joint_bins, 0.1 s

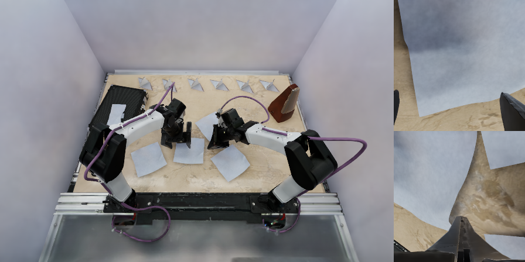R joints 34 94 51 -14 -21 38, 251 -41 50, 20 57 -80, 10 -82 -56, 0. L joints -32 100 68 -46 8 -31, 252 99 57, 8 -22 -97, -5 -98 21, 83. Camera -106 21 856, 48 0 -88, 0 -100 0

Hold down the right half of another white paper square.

129 129 128 129 128 128 0 128 128 127 128 127 127 255
